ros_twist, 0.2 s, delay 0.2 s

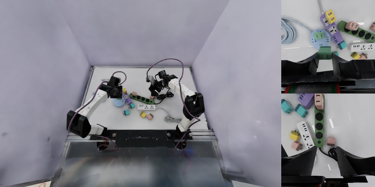R 340 -104 133, 16 59 -79, 94 -33 -6, 63. L 283 191 147, 47 -9 -88, -5 -100 7, 41. Camera -167 11 944, 52 -1 -86, -1 -100 0

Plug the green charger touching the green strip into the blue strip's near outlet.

right_twist: {linear: {x: -0.001, y: 0.003, z: -0.001}, angular: {x: -0.01, y: 0.00, z: 0.01}}
right_gripper: {position: 0.063}
left_twist: {linear: {x: 0.001, y: -0.001, z: -0.061}, angular: {x: 0.00, y: -0.02, z: -0.01}}
left_gripper: {position: 0.000}
